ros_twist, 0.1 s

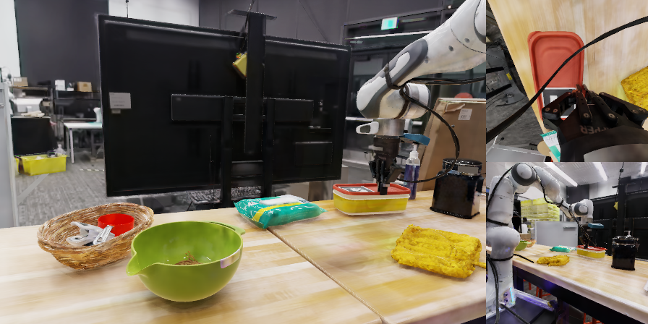R 487 -300 75, -1 0 -100, -91 41 1, 10. Camera -31 618 318, 79 -58 -17, -59 -81 3

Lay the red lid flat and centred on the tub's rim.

twist: {linear: {x: 0.013, y: -0.009, z: 0.006}, angular: {x: -0.08, y: 0.06, z: -0.02}}
gripper: {position: 0.003}
